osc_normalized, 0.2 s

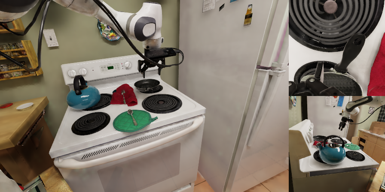R 690 57 174, 17 21 -96, -82 57 -2, 88. Camera 108 -381 394, 68 59 -43, 62 -78 -9

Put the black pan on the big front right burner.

[0.114, 0.014, 0.008, 0.074, -0.041, 0.004, -1.00]
